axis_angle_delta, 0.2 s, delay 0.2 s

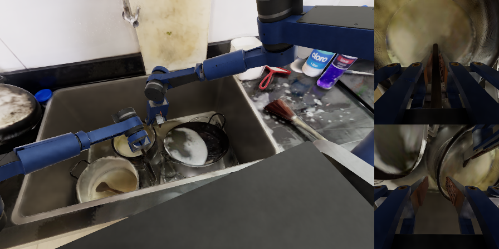R 544 -66 -180, 13 17 -98, -4 98 17, 32. L 494 34 -244, 43 6 -90, 14 -99 0, 12. Base. Head -21 55. Camera 17 -23 532, 54 -21 -81, -38 -92 -1

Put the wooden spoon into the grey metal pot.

right rotation: 0.94 0.11 -0.32 0.1; gripper: 3.3
left position: -0.2 0.0 0.2; rotation: -0.13 0.70 -0.70 0.3; gripper: 0.0
base: 0.0 0.0 0.0
